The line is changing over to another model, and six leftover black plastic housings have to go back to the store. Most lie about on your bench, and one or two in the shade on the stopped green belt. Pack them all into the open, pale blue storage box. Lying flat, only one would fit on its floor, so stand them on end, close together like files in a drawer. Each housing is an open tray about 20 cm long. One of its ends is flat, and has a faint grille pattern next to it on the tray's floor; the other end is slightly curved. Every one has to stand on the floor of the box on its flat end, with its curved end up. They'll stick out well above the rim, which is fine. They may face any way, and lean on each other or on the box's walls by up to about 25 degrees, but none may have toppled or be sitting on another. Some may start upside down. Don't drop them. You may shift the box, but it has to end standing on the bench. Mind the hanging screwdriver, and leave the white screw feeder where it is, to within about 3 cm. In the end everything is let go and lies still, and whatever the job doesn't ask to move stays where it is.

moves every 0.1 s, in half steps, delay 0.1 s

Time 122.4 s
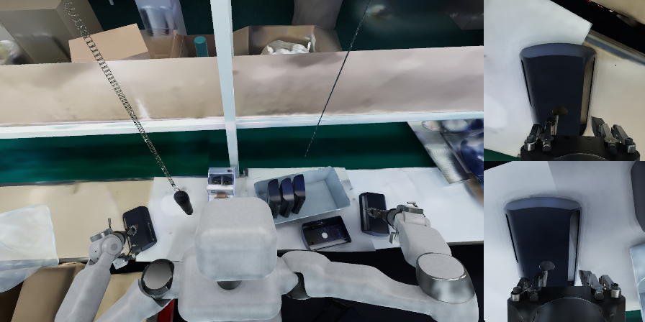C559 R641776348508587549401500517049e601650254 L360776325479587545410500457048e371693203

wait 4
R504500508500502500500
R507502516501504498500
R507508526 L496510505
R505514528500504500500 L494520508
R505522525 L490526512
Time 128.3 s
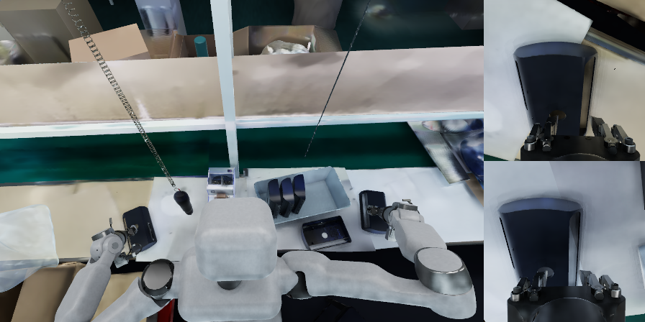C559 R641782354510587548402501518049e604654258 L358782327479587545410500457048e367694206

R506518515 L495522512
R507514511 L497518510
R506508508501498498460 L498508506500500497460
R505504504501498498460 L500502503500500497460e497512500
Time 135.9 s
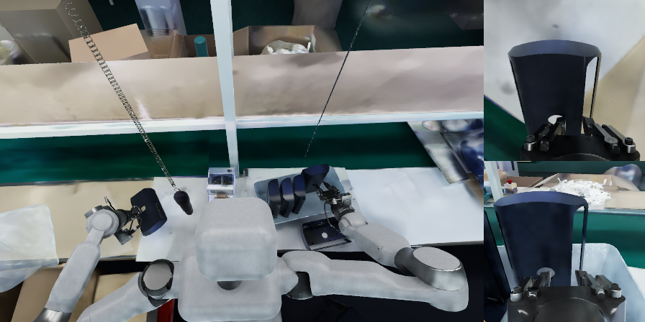C559 R583772383481549585598500522042e611666261 L376762344501590543421527446024e354698225

R501500493 L576434590497498463490
R502496488 L575434586498498462490
R502488478 L577434580499496460490
R503482471 L579434577501496459490
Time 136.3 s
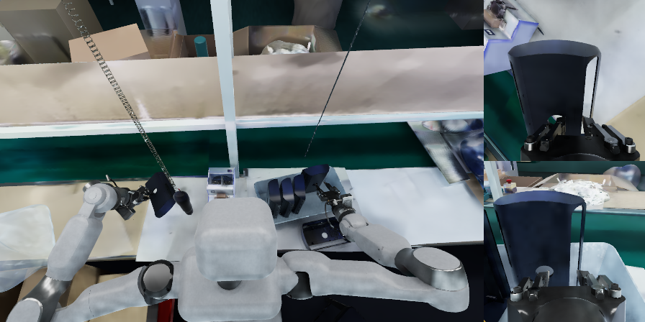C559 R584771380481549585598500522042e609663260 L393749361526587541432547443024e345701245

R505474460 L582432563506496458490
R506468453502498501500 L585430555512494455490
R496454455504488501494 L588432535515496457490
R488442461507480501494 L589436522515498460490
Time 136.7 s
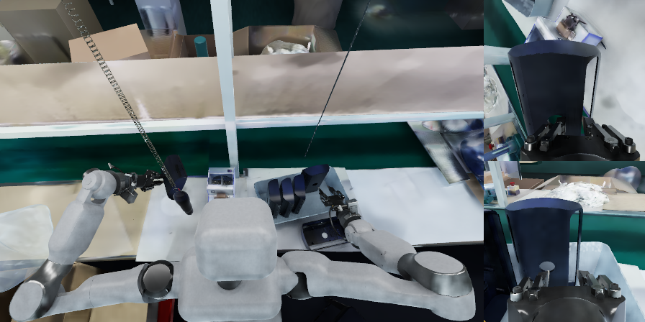C559 R584765372478548585597500525042e604655255 L411735373550572548452569446024e343702254

R475422474513474500495 L586446512507502467490
R464408483517470501500 L579456514501506474490
R445400494521468499500 L571462518495508481490
R436400502521468499500e491514443 L561466517493508484490
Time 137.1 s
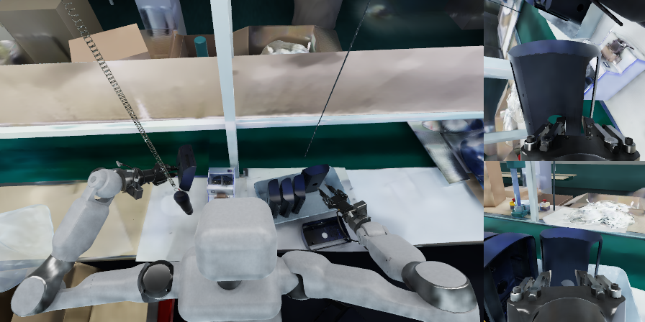C559 R576748368460538583589497545037e598650248 L427725375565560547465578449024e343702259

R419406510526466501500e507534448 L544472516495506488490
R412408518528468500500 L534480513496506492490
R401422519528468500500 L515488507
R392428520530470502500e537558497 L506494502
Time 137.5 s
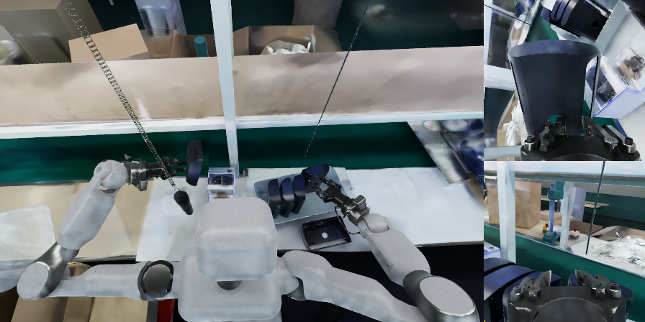C559 R559731371441524577577487562037e601656242 L434721378570557543468579448024e342702267

R385440519530472502500e547572506
R382440519531474500500
R379446517531474500500
R375450516530476499500
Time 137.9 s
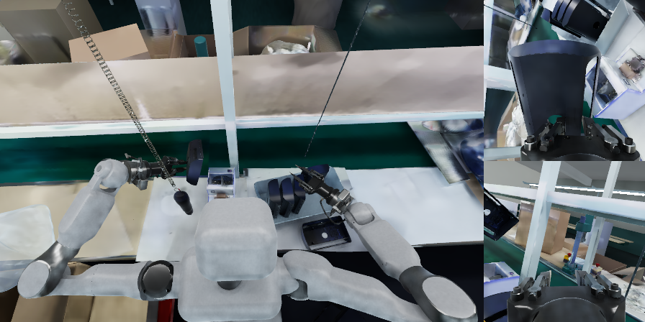C559 R536720375428509569564472571037e609669247 L434721378570557543468579448024e342702267

R373456512531478497500
R370458506529478496500e541588566
R371462502528480495500
R371460499531482494500
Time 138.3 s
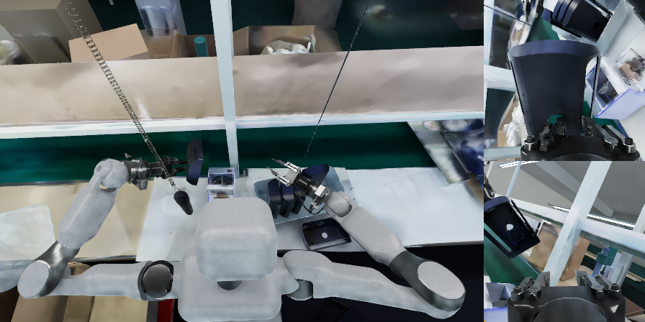C559 R511713378419500558552455572037e617686261 L434721378570557543468579447024e342702267

R370464493532484493500
R370464491530486492500
R374466489528486492500
R380466488528486492500
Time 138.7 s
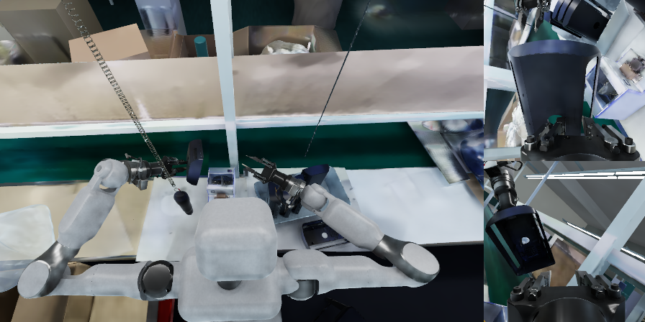C559 R485708378413495550541437566037e618707280 L434721378570557543468579448024e342702267

R395470488525488492500
R407474490522490492500e456598591
R424482494518494494500e456582575
R435484493514494496500
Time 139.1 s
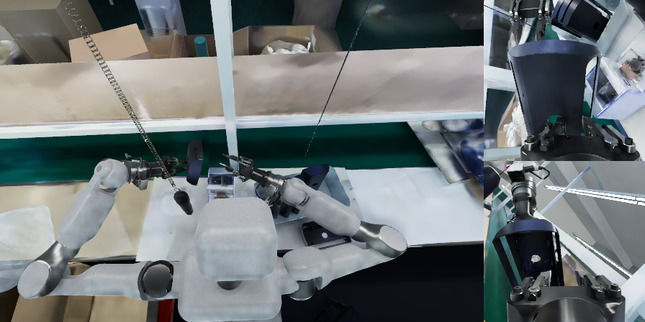C559 R466703376410492543533425557037e612725298 L434721378570557543468579448024e342702267

R451490496511494496500
R461490496508496496500
R480496499
R493496496
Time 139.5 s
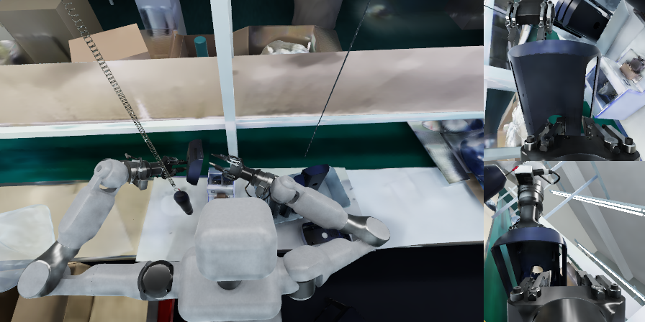C559 R458702375409492540530421553037e606732307 L434721378570557543468579448024e342702267

hold
hold
R486496498
R473490501
R467488502501498498500
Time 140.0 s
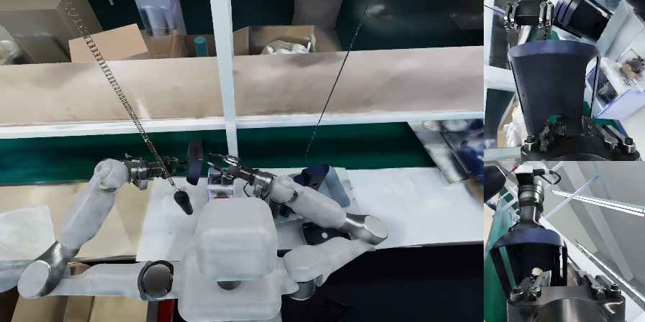C559 R455701375409492540530421553037e604733310 L434721378570557543468579448024e342702267

R469490506
R471490507
R472492505
R479494503
